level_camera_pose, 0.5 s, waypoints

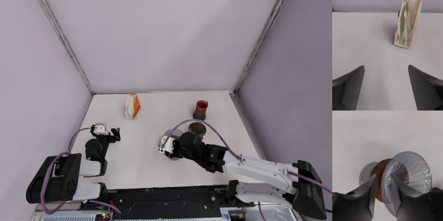R 16 645 319, -70 54 48, 25 -44 86, 25. L -321 696 454, 1 4 100, 100 -3 -1, 76. Camera 808, -1 76 65, 100 1 0
R504661330430554548525456586025 L420674363501504600600497499076

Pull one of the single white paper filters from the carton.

R505646326428552545523457587026 L424680381518519596598492483010
